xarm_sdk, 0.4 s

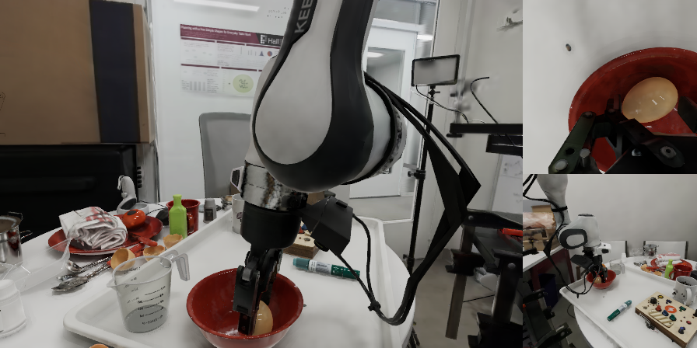R 497 152 39, 12 5 -99, -8 100 4, 64. Camera 344 485 306, 39 -90 -18, -92 -40 2
arm.set_servo_cartesian([496.5, 151.7, 39.5, 177.7, 7.2, -175.4])
arm.set_gripper_position(654)

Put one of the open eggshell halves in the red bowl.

arm.set_servo_cartesian([493.2, 150.5, 40.4, 177.6, 6.7, -175.8])
arm.set_gripper_position(717)
